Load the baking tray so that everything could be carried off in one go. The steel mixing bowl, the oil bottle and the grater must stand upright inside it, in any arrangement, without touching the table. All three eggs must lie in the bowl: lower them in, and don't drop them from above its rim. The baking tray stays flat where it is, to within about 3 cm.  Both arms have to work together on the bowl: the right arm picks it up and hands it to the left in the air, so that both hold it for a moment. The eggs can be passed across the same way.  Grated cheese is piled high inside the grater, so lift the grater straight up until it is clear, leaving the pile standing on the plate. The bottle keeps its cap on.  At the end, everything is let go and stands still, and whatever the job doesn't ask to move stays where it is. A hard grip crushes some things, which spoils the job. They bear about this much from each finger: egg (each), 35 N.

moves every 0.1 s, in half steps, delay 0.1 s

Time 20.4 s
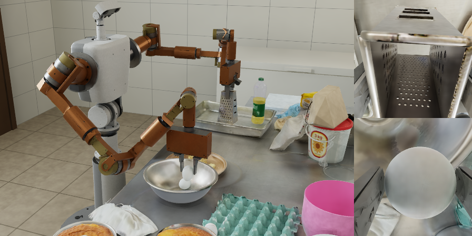C520 R511678591500600500590500457041e454666581 L565650731500600500455500411044e562606809

R456504579 L581518609500496500500
R460518572 L581518609
R463532564e476534528 L581518607
R475550543e464532511 L579518608
R485562524 L579518608
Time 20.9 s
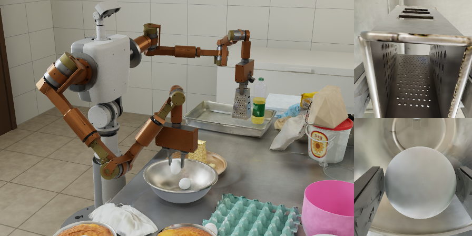C520 R500684610500600500591500458041e449676591 L587655761500600500455500411044e562609835

R493566509 L570536594
R497566503 L560554580
R498562501 L534576547
R498558501 L511590519
R497544499 L500586506
